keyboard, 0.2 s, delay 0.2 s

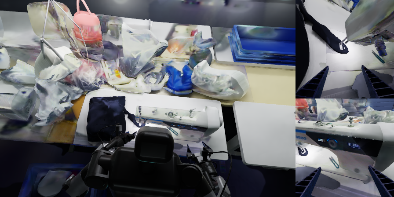R 344 1184 367, -18 27 95, 98 1 19, 103. L -88 1315 497, 50 49 71, 81 -55 -19, 75. Camera 1401, 2 86 52, 100 -2 0

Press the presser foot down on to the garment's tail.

L> f2 s1
